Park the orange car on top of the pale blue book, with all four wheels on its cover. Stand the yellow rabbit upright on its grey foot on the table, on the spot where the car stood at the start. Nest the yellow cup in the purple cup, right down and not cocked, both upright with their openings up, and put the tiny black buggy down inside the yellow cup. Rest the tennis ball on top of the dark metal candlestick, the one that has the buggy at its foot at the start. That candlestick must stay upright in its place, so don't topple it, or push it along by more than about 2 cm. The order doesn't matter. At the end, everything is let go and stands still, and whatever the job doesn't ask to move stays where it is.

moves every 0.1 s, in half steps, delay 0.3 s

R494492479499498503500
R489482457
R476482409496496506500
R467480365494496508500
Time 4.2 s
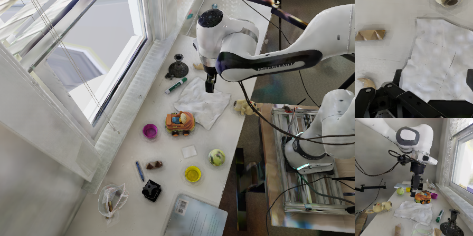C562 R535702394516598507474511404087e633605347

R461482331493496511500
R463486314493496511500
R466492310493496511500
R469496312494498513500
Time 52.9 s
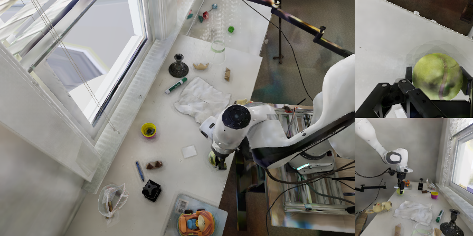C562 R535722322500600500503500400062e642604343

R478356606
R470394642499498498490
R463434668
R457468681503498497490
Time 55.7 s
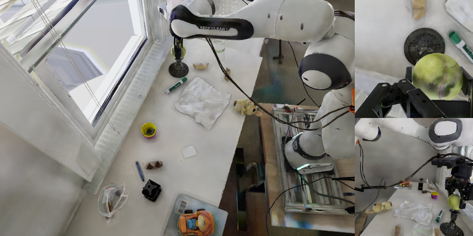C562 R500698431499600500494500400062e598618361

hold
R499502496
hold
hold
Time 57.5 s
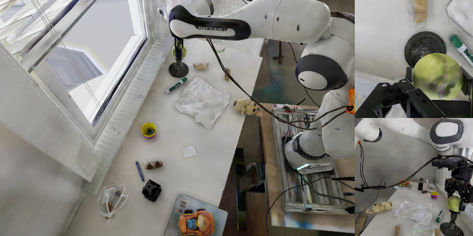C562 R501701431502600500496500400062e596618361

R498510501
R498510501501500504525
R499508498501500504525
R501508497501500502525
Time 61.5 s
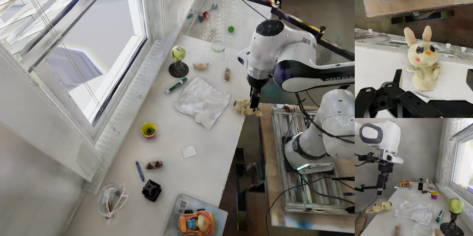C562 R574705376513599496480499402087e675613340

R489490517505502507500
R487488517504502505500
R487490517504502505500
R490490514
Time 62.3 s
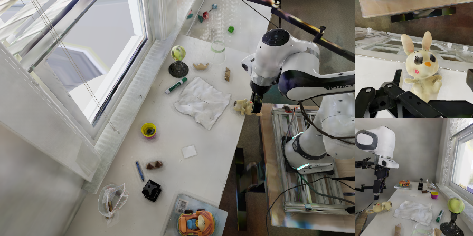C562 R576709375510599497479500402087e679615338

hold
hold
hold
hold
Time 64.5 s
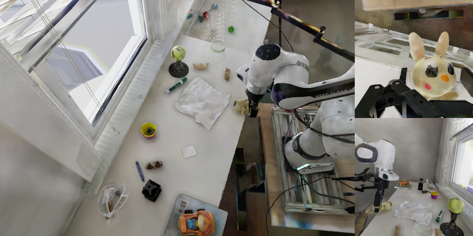C562 R576725378511599500488501401070e673612341

R501502496498500501460
R501502496498500501460
R501502496498500501460
R501502496
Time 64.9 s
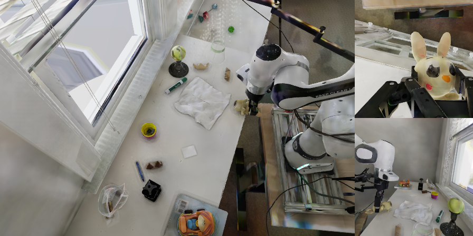C562 R576725378511599500489501401049e673612341

R501502496
R501502496
R501502496
R501502496
R501502496
R499480496
R496458495
R472422487497488499490
R451392482497476497490
R402396465494454494490
R365416449490436491490
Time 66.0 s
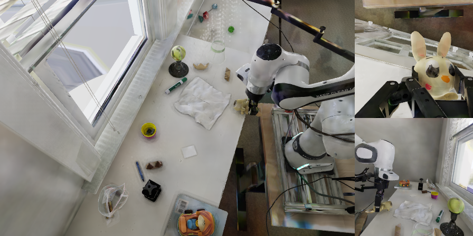C562 R575723378510599500491501400048e673612342

R337450437486424486490
R322480436487418481490
R315496439487414477490
R309502441487414477490
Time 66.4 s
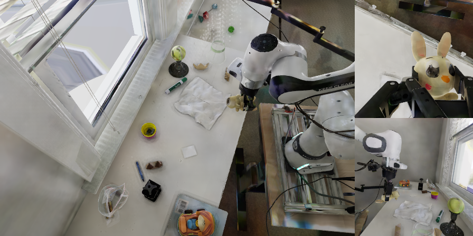C562 R560709374508600502520500402047e666610346

R305502442488414479490
R305500442486414479490
R306504440486414479490
R308508437487414481490
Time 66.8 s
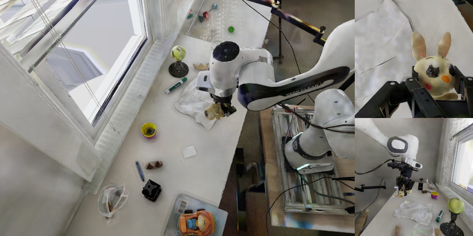C562 R535709366514599504561495421047e639605349

R341538442488430483490
R375568449488446485490
R424576461491468486490
R458570471490484491490
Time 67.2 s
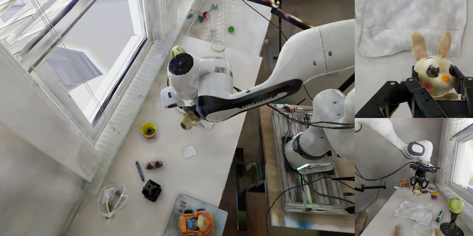C562 R509711360517598509588489454047e614609345

R473550473492494494490
R482534474491500499490
R486516473490502501490
R488508472490502501490
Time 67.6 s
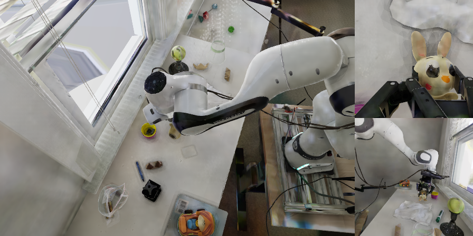C562 R501723358522597511593483467047e600614342

R488506472490502501490
R488506472490502501490
R488508472490502501530
R489508474490502501530
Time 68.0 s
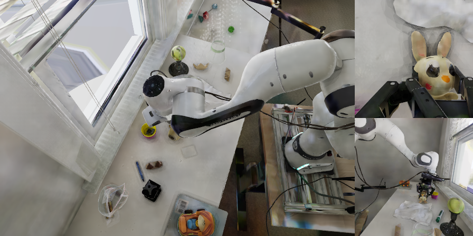C562 R501724358522597511593483468047e598615341

R492506477494502500530
R493504481494502500522
R495502487496502499513
R495500493
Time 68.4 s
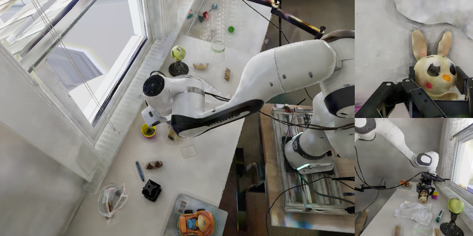C562 R500724357521597509593483468064e598615341

hold
hold
hold
R504498501
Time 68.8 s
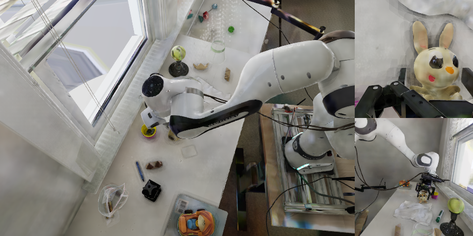C562 R499725355521598507593482467077e597615341

R504498501
R504498501
R504498501
R504498501
R504498499
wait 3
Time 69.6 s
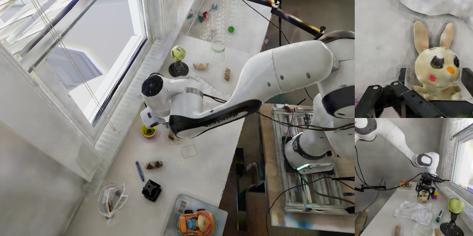C562 R500725355521597507593482467077e597616341

hold
R502498499479504514500
R501496497456508526500
R503494503440512539500
R510490511431514546500
R517488511434514547500
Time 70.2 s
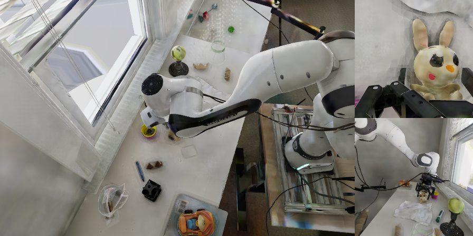C562 R498725353519598499593482467077e598615343

R521490505436514546500
R521496499442514544500
R520500497447514540500
R519504500450514539500
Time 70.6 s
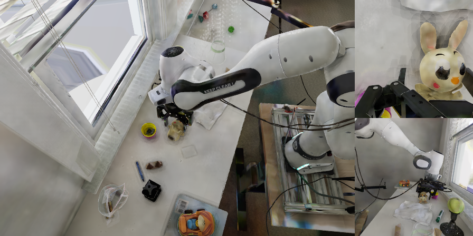C562 R497724355497592461593489466077e603613348

R520506501450514537500
R522504501465510525500
R518506504482506515500
R513508502494502506500
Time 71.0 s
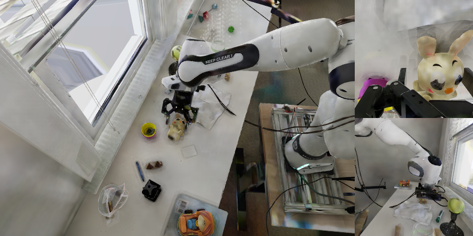C562 R498723354476574437592497462077e606612352

R509506497
R511508496
R510510499
R510510499500502500460
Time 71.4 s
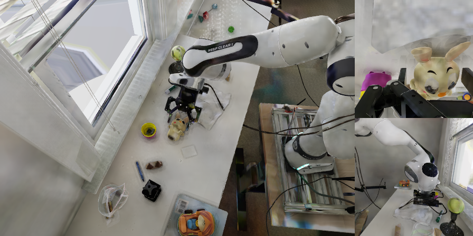C562 R499723355470567432592500460077e606612354

R508508499502502499460
R504504501502502499460
R501500504502502499460
R501500502502502499460
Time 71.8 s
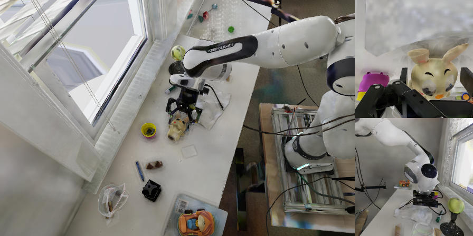C562 R499724354471566431592500461069e606612354

R501502502502502499460
R501502502502502499460
R501480502511502496460
R501460502518500491490
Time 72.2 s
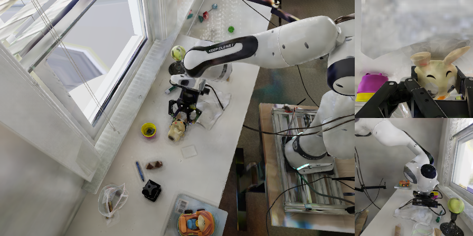C562 R500724354470566431592500460049e606612353

R503442503544500480490
R508428504563500469490
R503422503581500465490
R499420503588502462490
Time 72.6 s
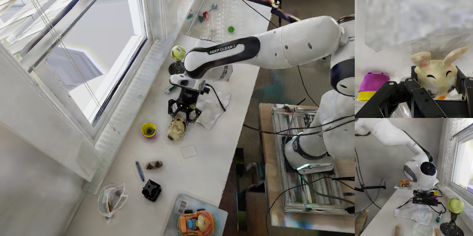C562 R500722355472573437592500460049e610610352

R496428506591502463490
R495440515593504462490
R496458525592506461490
R496470536593508458490
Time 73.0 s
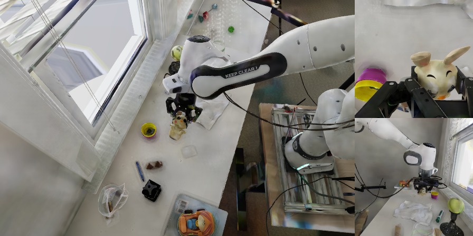C562 R501712354489596473593500462049e617607347

R490482544594508460490
R483492547594508460490
R476498547594508460490
R474498546595508462490
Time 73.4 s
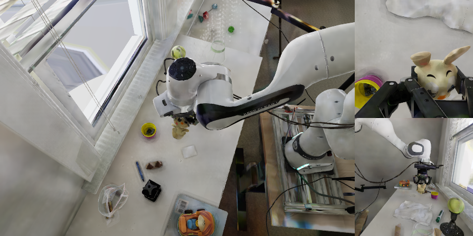C562 R504706354507598518593500463049e614608343

R471496544595508464490
R470492541598508465490
R469490532572508476490
R468488524547508489490
